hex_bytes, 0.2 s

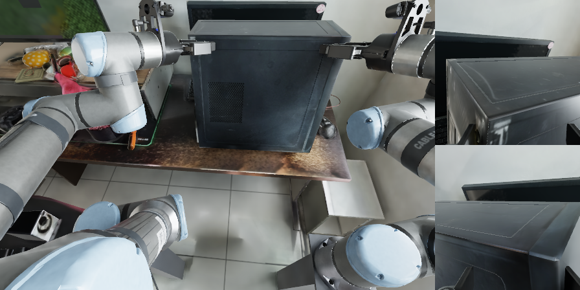R 290 336 544, -47 37 80, 88 24 41, 88. L -57 335 579, 62 37 69, 79 -24 -57, 88. Camera 748, -3 82 58, 100 4 0

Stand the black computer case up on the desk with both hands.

7AF7CA7A68008008000007B083B7A3800800800000
